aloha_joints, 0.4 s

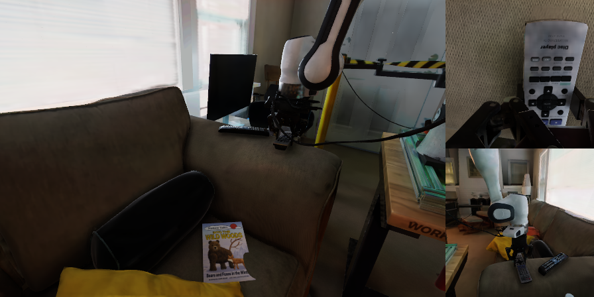R joints 24 25 -14 -145 11 170 86, 442 43 452, 1 -5 -100, 100 9 0, 50. Camera 235 795 756, 49 -77 -41, -84 -54 1
[0.413, 0.434, -0.240, -2.534, 0.196, 2.968, 1.495, 0.57]

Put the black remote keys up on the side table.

[0.512, 0.289, -0.355, -2.574, 0.119, 2.857, 1.549, 0.11]
